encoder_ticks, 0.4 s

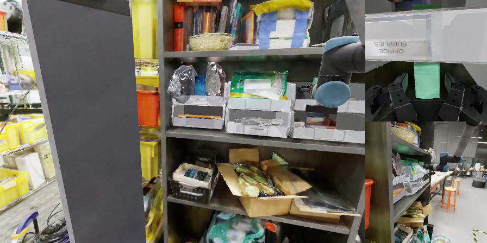R joints -217 -11 64 -53 36 0, 841 -207 -155, 95 30 0, -30 95 0, 61. Camera -94 -382 -96, 65 72 -26, 74 -67 0
-416,1925,2772,1449,2457,2043,61

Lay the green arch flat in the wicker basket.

-415,1928,2773,1448,2458,2044,57
